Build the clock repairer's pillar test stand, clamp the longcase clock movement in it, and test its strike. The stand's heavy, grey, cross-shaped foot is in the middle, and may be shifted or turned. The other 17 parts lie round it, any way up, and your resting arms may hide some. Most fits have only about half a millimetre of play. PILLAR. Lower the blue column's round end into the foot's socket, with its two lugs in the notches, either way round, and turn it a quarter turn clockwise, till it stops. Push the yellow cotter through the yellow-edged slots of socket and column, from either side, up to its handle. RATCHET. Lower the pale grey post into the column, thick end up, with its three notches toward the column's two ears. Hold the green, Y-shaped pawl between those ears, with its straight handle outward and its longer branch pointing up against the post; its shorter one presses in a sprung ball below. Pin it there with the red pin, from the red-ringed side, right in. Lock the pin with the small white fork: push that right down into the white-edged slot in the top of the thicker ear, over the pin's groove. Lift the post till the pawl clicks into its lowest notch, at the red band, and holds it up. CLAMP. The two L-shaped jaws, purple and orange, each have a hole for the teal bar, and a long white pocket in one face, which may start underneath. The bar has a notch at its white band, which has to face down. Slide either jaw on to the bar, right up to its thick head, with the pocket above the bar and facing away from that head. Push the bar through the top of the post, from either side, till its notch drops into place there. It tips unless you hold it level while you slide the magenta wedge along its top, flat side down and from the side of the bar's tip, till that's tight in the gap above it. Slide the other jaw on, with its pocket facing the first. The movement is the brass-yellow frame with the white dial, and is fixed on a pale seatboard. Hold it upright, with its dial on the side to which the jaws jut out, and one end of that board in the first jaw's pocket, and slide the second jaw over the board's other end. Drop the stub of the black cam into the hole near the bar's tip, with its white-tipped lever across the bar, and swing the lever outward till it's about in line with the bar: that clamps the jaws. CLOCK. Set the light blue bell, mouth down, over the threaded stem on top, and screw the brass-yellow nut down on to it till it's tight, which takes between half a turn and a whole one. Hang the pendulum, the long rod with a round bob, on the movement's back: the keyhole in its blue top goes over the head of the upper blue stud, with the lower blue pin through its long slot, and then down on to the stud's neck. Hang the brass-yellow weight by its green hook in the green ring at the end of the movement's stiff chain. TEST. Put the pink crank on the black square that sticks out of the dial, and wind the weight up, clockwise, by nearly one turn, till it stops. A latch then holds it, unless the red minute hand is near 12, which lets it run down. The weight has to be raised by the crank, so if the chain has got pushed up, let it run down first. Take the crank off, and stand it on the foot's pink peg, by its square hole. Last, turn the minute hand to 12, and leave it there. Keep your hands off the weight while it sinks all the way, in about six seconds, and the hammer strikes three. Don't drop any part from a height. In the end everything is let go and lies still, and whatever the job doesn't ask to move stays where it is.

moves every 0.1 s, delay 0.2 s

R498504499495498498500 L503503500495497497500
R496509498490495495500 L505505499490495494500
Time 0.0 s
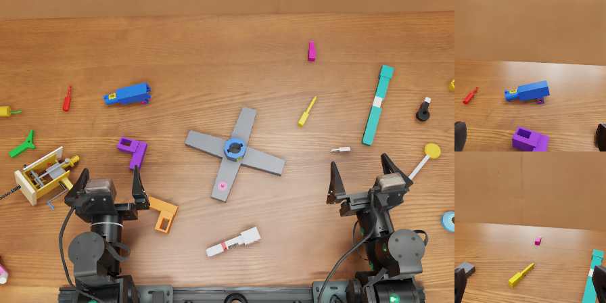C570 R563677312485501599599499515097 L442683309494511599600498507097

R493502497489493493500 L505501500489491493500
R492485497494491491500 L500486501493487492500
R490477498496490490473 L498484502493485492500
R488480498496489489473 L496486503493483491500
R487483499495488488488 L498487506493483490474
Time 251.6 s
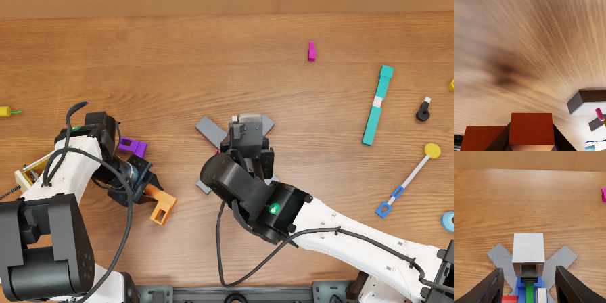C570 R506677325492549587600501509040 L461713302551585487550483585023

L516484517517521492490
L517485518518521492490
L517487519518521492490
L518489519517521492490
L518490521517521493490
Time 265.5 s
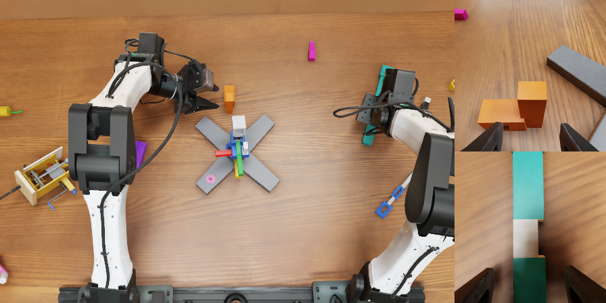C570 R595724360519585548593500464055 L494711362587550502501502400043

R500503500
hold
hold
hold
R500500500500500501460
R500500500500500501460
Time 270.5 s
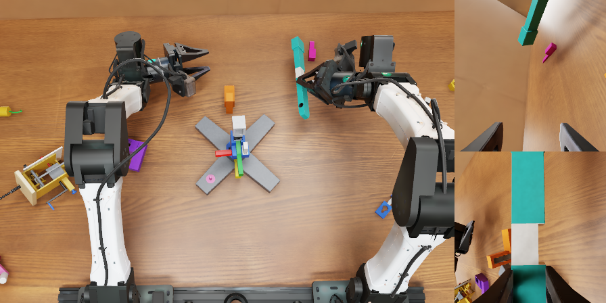C570 R541699367433562541562577485024 L488704385594512532505588453043

R459515490489493519490 L509512511507503496500
R459518485486492520490 L510515509506503496500
R460517486487492521490 L511512509509502496500
R464522484486492519490 L512513509507502497500
R467527480483492517490 L517515507502502497500
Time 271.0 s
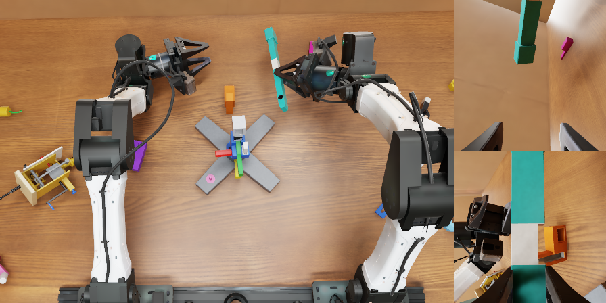C570 R527694370418544537544589491024 L488703390595500532509596474043

R471527480483492516490 L522513506501502498500
R473526482484492515490 L524511506501502498500
R476527481484492513490 L522511506
R482530481484493509490 L516512504
R484530481484494508490 L511513503
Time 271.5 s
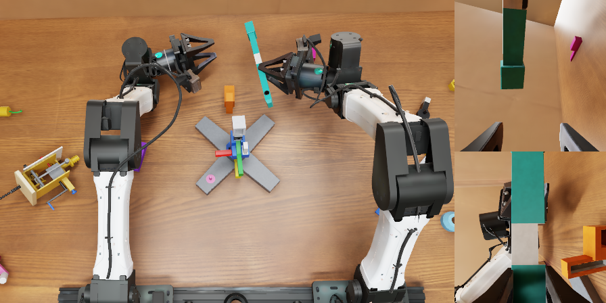C570 R519692371410528533527596493024 L492703392595496529510598481043

R485528483486494508490 L508513503
R483528483487494508490 L508513503
R483530483486493508490 L508513503
R483531483485493508490 L507512502
R486532483485494506490 L505507502
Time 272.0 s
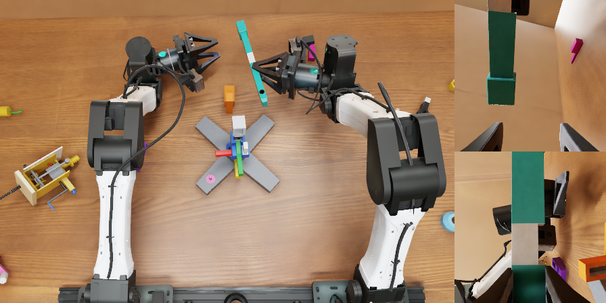C570 R514690370406517528516598492024 L494703392596495528511598482043

R490532483485495503490 L502501502
R492532484487496501490 L500498502
R493531485489496500490
R493531485490496500490
R493531486491496500490
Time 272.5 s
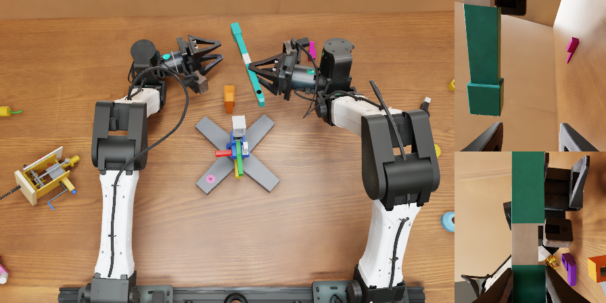C570 R512691370404513526510599488024 L496706393596495529511597480043

R494526488492497500490
R496515493495498500490
R498503497
hold
hold
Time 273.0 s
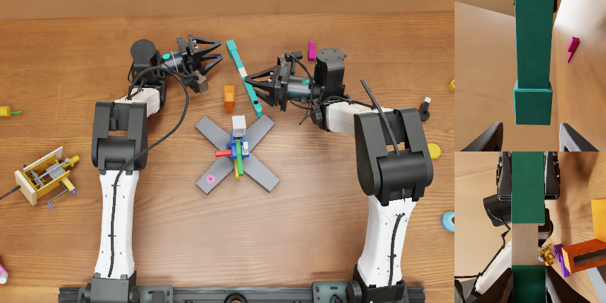C570 R510699366403515521510597479024 L496706393595495529511597481043

hold
L506501502
L512502503499500500500
L513503503
L514503503
L511503504
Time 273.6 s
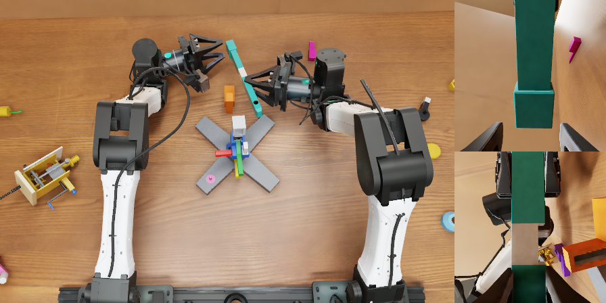C570 R510699366403515521510597480024 L497705394596495529511598481043

L509502505
L508501504
L508501504
L509502504
L508502503
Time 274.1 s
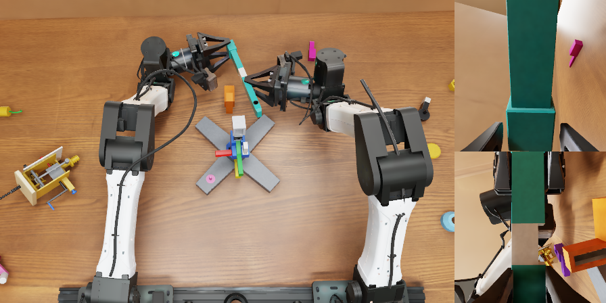C570 R510699366403515521510597480024 L502705395596495529511597480043

L505503502
L502502501
L500502501
L501502501
L500502501
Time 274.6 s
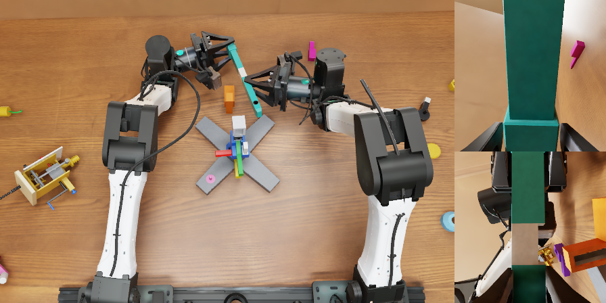C570 R510699366403515521510597480024 L504705395596495529512597480043

hold
hold
hold
L501501500500500500460
L501501500500500500460
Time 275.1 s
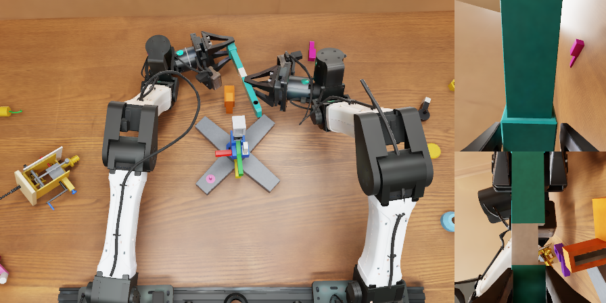C570 R510699366403515521510597480024 L504706396595495529511597480043

L500501500500500500472
L500501500500500500472
L500501500500500500472
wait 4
R500499500501500500514
R500500500500500500514
R500500500500500500512
L500497500
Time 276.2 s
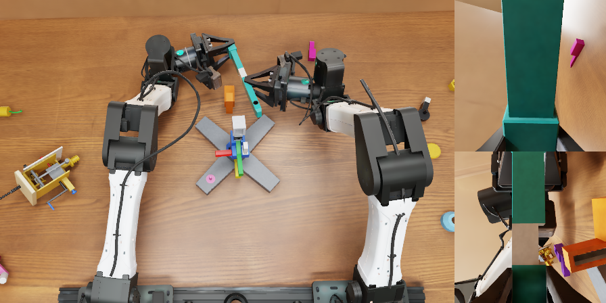C570 R510699366403515521510597480030 L504706396595495529511597480030

R501501500 L500496500
L500496500
R506500499 L500496500
R512499499 L500496500
R524497496 L500496500
R536494494 L500496500
R535491496505500499519 L486493501500497500490
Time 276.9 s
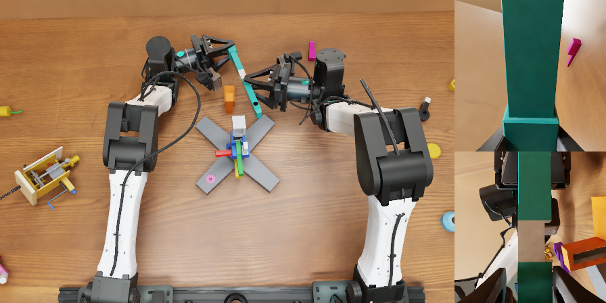C570 R511699365403515520511597479037 L504707396595495529511597480030

R525486497510498498519 L471490502501495500490
R513486496513495498508 L459486502501492500490
R509486499513495498500 L459476505504493500490
R508485504517495498500 L454467504505492500490
R507482508520494497500 L454465500505492500490
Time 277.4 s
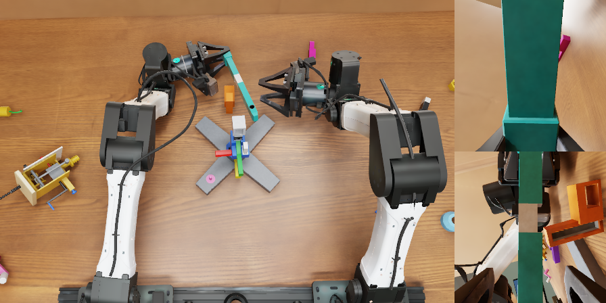C570 R519701362403518517514596478055 L499711395594497533511596476030

R506482508522493496500 L452468496504491501490
R506483508524492496500 L450470491504491501490
R505486508525492496500 L451471487504491501490
R504488508526491496500 L452472484504491501490
R503493507525491496500 L459474476503492501490
